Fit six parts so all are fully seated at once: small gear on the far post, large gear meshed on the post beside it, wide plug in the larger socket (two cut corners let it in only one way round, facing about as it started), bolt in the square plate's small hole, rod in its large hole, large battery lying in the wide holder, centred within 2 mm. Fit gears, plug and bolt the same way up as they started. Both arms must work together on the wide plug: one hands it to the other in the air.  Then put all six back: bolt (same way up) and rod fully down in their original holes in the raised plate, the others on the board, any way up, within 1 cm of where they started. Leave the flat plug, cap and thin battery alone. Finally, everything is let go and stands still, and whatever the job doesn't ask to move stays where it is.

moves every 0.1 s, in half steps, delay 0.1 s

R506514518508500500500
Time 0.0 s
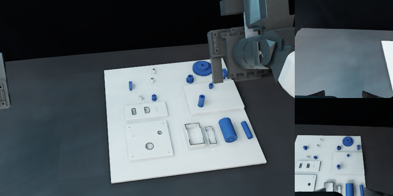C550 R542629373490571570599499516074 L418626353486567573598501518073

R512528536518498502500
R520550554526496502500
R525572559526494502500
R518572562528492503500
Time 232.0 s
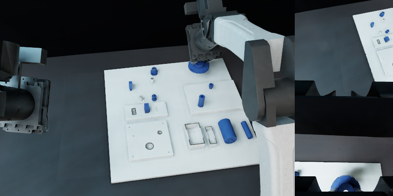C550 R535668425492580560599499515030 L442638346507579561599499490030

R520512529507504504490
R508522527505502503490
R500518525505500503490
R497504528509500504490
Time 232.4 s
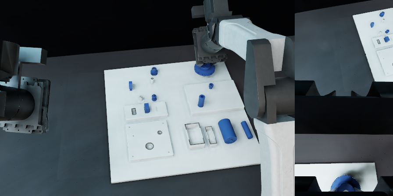C550 R539674427494581558599499512030 L442638346507579561599499490030

R497486530513500505490
R497484530514500503490
R498488526511498505490
R499490522509498504490
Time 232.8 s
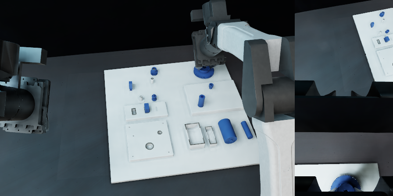C550 R539676428493581559599499512030 L442638346507579561599499490030

R498494518507500504490
R498498516505500503490
R499500514
R499500514
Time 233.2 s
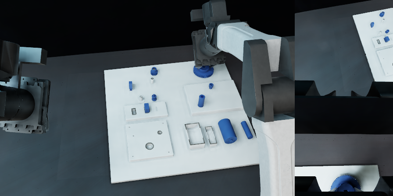C550 R539676429493580560599499512030 L442638346507579561599499490030

R499500512
R499500512
R500500510
R500500510
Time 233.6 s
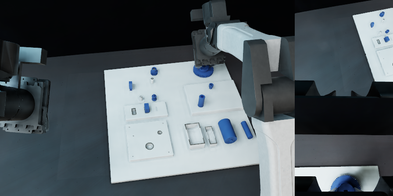C550 R539676429493580560599499512030 L442638346507579561599499490030

R500500508
R501500506
R501500504
hold
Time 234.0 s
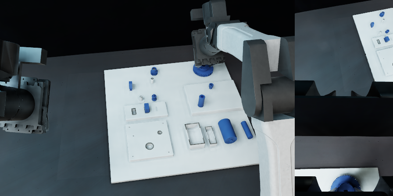C550 R539676430493579561599499512030 L442638346507579561599499490030

hold
hold
hold
R500500500500500500521
R500500500500500500521
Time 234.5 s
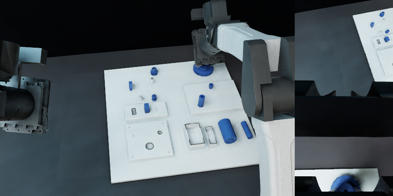C550 R539676430493579561599499512031 L442638346507579561599499490030

R498500500500500500516
R491500496
R491500496
R495500495
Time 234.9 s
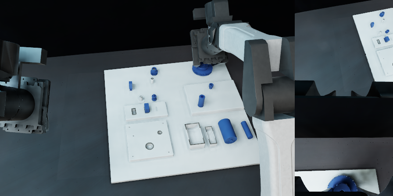C550 R540676431493578562599500511049 L442638346507579561599499490030

R499500496
R499500496
R498476500502498500500
R498450501504498501500
R497426505508498500500
R498402510512500501500
R470396503514494501500
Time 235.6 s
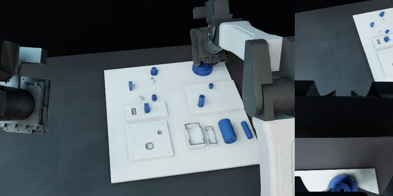C550 R540675431493579561599500511049 L442638346507579561599499490030

R445394491514488501500
R446404487514488501500
R429404489518486502489
R425406496525484506489
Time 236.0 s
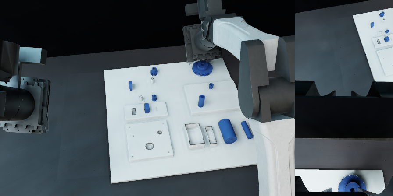C550 R531671430490579561598500517041 L442638346507579561599499490030

R418410497527484507500
R436418499527488507500
R431426496525486506500
R428430493523486506500
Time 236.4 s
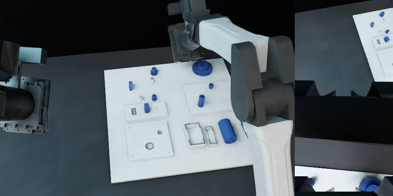C550 R520669428484576563597500525039 L442638346507579561599499490030

R418430489525484506500
R436428493523486506500
R437446495521488505500
R447458499517490504500
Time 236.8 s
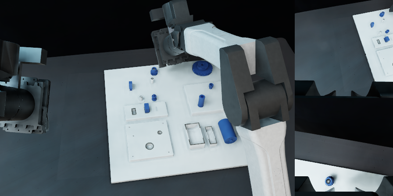C550 R509670425479575563595500533039 L442638346507579561599499490030

R449472500516490504500
R465478502514492503500
R473490508512494503500
R483504512510496502500
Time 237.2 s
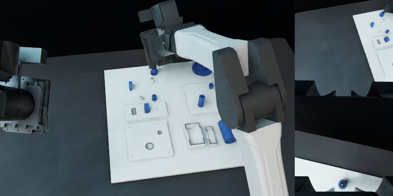C550 R502669425475573564593500537039 L442638346507579561599499490030

R492508515508498502500
R495516513
R495514513504498501500
R494508515
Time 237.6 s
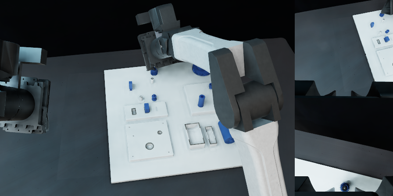C550 R501672425474572564593500537039 L442638346507579561599499490030

R495498513506498501500
R494490515508500502500
R494484517510500502500
R494482517510500502500
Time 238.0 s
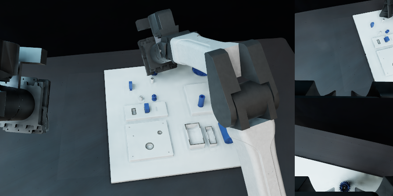C550 R501677425475574562593500537039 L442638346507579561599499490030

R492484517510498502500
R494484515508498502500
R492482515510498502500
R494478517510498502500
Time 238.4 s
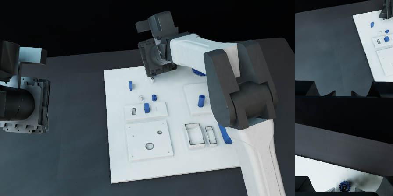C550 R501679425476575561593500537039 L442638346507579561599499490030

R494476517510498502500
R492476517510498502500
R494476517510498502500
R494476517510498502500
R494476517510498502500
R494476517510498502500
R494478515510500502500
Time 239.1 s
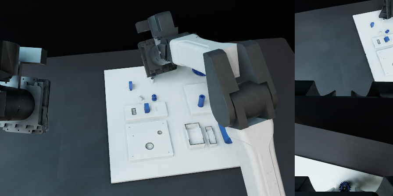C550 R501678425475575562593500537039 L442638346507579561599499490030

R496482509508500502500
R499488504
R500492500
R500494498
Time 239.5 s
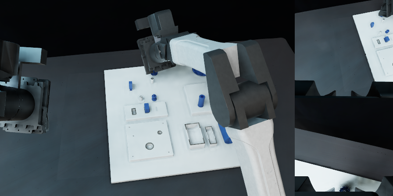C550 R500677427474572564593499538039 L442638346507579561599499490030

R501494496
R501496496
R501496496
R501496496
R501496496
R501496496
R501496496
R501496496
R501496496
R501496496500500500467
R501496496500500500467
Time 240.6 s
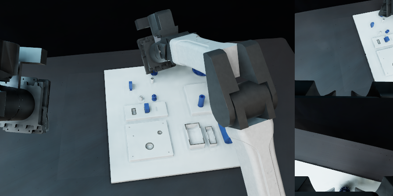C550 R500677427474572564593499538032 L442638346507579561599499490030

R500494498500500500481
R502496500500500500490
R502502499498500500493
R504504499498500500493
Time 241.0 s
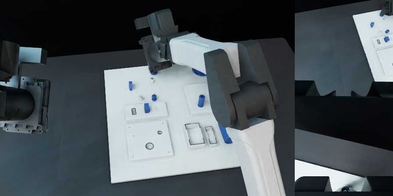C550 R500676427474572565592499538013 L442638346507579561599499490030

R502504499498500500493
R502504499
R502504499
R501458504504500501490
R498412510509500504490
R496398507509500504490
R496388507509500504490
R518396502511504505490
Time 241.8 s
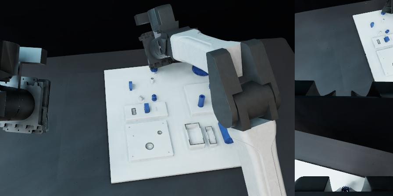C550 R500670427473571565592499538013 L442638346507579561599499490030

R542414496511508505490
R567452479506512501490
R587486472500516500490
R593510471498516500490
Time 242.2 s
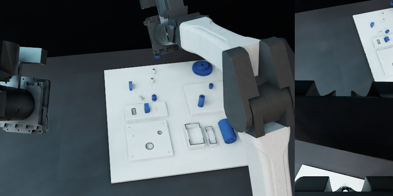C550 R507657423475567569594499535012 L442638346507579561599499490030

R565512487502512500490
R561504488505512503490
R560492490509512504490
R572486484511514505490
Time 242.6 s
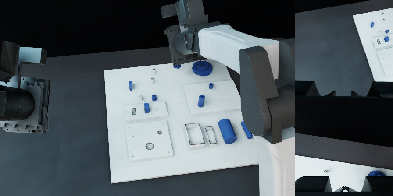C550 R518662418480571568596499529012 L442638346507579561599499490030

R560506500510512502490
R540526514508510502490
R515542522504504501490
R508552518
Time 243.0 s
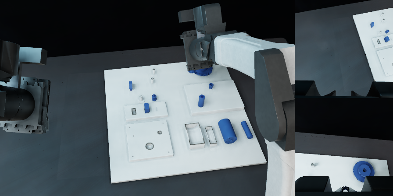C550 R527663416484570570597499523012 L442638346507579561599499490030

R504552517498502500490
R501564515
R501568513492500498490
R499564512494500499490
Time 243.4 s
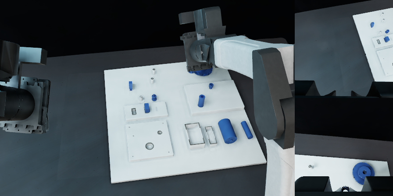C550 R527665417484569571597499522012 L442638346507579561599499490030

R500554510
R500550510
R500552508494500499490
R501554506494500499490
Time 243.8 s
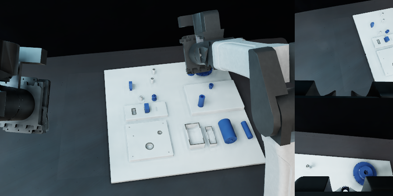C550 R527668418484569571597499522012 L442638346507579561599499490030

R501556502492500498490
R501552502492500498490
R501548504494500499490
R501548504494502499490
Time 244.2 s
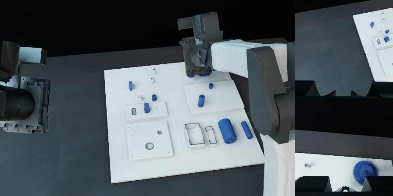C550 R527670418484570570597499522012 L442638346507579561599499490030

R501546504494502499490
R501544504
R501542504
R501542504
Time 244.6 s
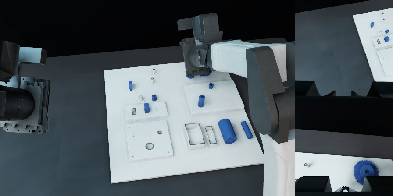C550 R527671418484570570597499523012 L442638346507579561599499490030

R501536502
R501520502
hold
R501496502
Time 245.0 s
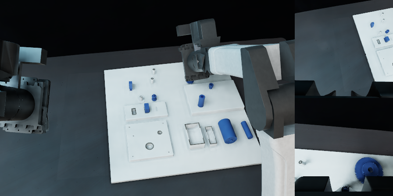C550 R527676418485572568597499523012 L442638346507579561599499490030

R500498502
hold
hold
R502500500500500500521
R502500500500500500521
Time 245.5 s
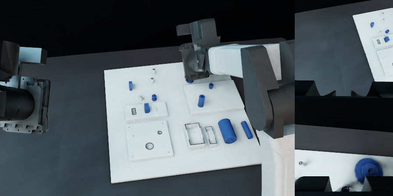C550 R527676418485572568597499523013 L442638346507579561599499490030

R502500500500500500519
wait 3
R499452506506500501500
R497404514512500503500
R483388496507500504500
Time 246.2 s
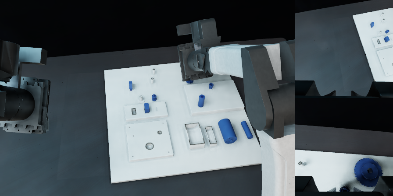C550 R527676418485572568597499522033 L442638346507579561599499490030

R470374478503502503500
R454390454498504501506
R439418436494504501506
R429450421488504499505
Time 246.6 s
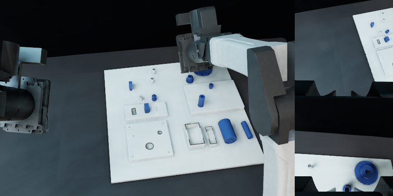C550 R525666417485572568598500521037 L442638346507579561599499490030

R451468437488506499500
R463476433486510499500
R465476430484512498500
R457472422484512496500
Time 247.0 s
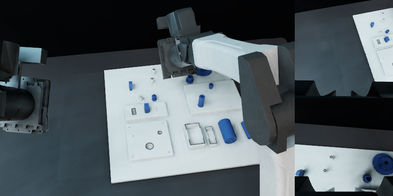C550 R514666408485576563598501522039 L442638346507579561599499490030

R448478416483510496500
R443486414481508495500
R448492416481510495500
R470486437485512494500
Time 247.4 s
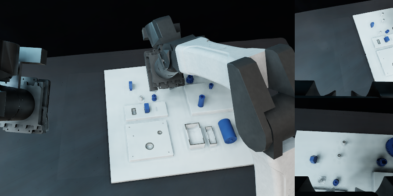C550 R504669395489583554598500520039 L442638346507579561599499490030

R466484444487512495500
R462484452488512497500
R465482465492510498500
R468496486498506500500
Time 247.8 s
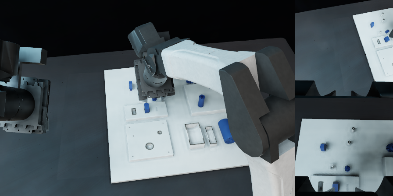C550 R498669388492586550599500516039 L442638346507579561599499490030

R480506506502506500500
R487508511
R488508514
R486502517506504501500
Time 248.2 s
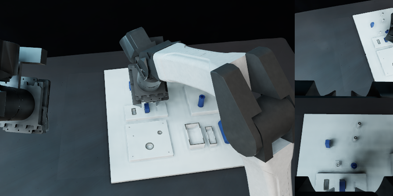C550 R497672387493588548599499515039 L442638346507579561599499490030

R488500518505502503500
R488502514505502503500
R489504510505502503500
R488500505505502503500
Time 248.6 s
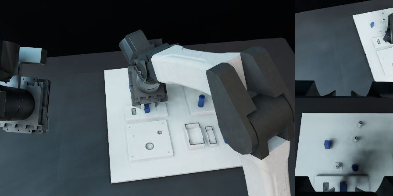C550 R496674388493587548599499515039 L442638346507579561599499490030

R494506499
R500512492500502498500
R502514490
R502510492
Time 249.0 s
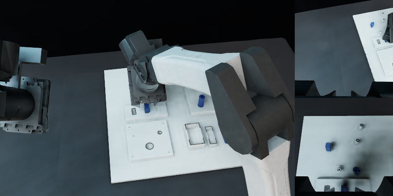C550 R496675389492586550599500515039 L442638346507579561599499490030

R501508494
R501508494
R501506494
R501506494
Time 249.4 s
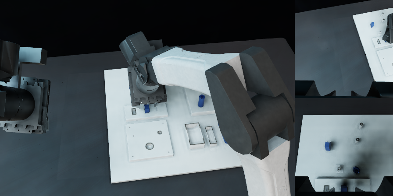C550 R496675389492586550599500515039 L442638346507579561599499490030

R501506494
R501506494
R499502496
hold
R497500497
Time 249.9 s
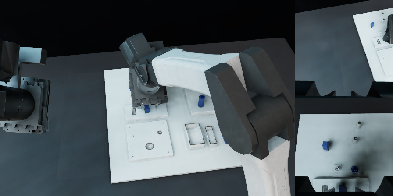C550 R496676389494586550599499513039 L442638346507579561599499490030

R497500497
hold
hold
hold
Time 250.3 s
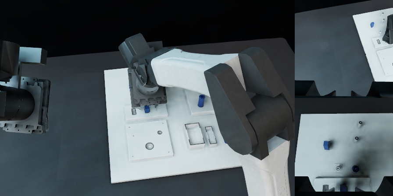C550 R496676389494586550599499513039 L442638346507579561599499490030

hold
R500500500500500500460
R500500500500500500460
R500500500500500500474
R504500501498500500490
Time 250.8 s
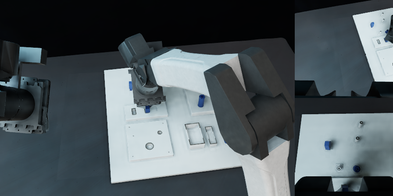C550 R495676389493586550599500513009 L442638346507579561599499490030

R504500501498500500491
R504500501498500500491
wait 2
R497460505503498503491
R491420510509498506491
R492404506509498506491
R495396505507498506491
R503388503509498506491
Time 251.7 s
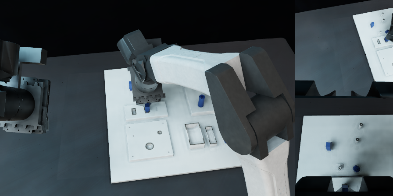C550 R495673389494587549599500514009 L442638346507579561599499490030

R507382504509498506491
R534398514509496504491
R559416529507496504491
R572436534507496504491
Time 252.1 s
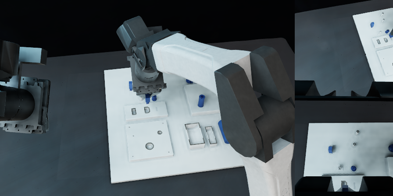C550 R497664390494586550599499513009 L442638346507579561599499490030

R575456537503494503491
R566468532501488504491
R560478531501484504491
R540480522501484504491
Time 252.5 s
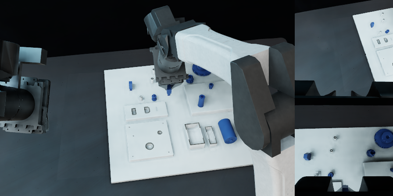C550 R512664396497587549599497511009 L442638346507579561599499490030

R543478527503486505491
R546478532502486507491
R558478541504486507491
R568478549504486507491
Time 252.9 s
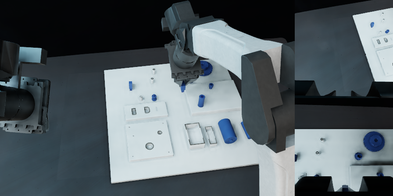C550 R521664399496588547599497514009 L442638346507579561599499490030

R569480554505486505491
R563480554505484505491
R559482547505482505491
R559484545503482505491
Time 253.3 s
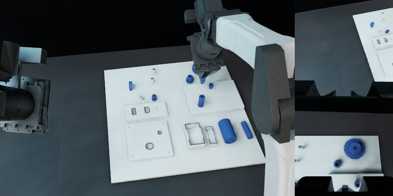C550 R535664407495587548599497514009 L442638346507579561599499490030

R562484542503484505491
R563490544501484504491
R563494544501484504491
R554496540501484504491
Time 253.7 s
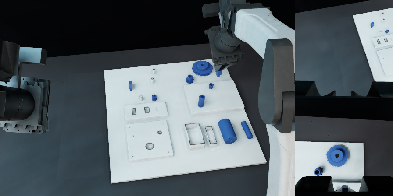C550 R548664414494587548599498517009 L442638346507579561599499490030

R532510539503486503491
R510518535507486504491
R495522536509488504491
R490508535511490505491
